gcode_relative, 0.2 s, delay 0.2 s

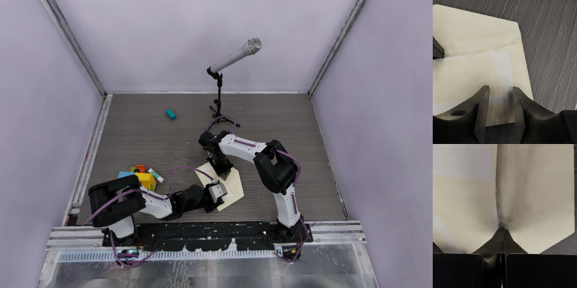R 238 -64 15, -2 -2 -100, 48 -88 0, 0. L 140 -49 25, 33 -84 -43, -93 -36 0, 30. Camera -145 -3 951, 51 -3 -86, -2 -100 2

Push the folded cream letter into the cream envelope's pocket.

T1 G91 G1 X-0.1 Y0.5 Z-0.1 A0.1 B0.1 C-0.2 S0.0
T2 G91 G1 X0.0 Y0.0 Z0.0 A0.0 B0.0 C0.0 S30.0
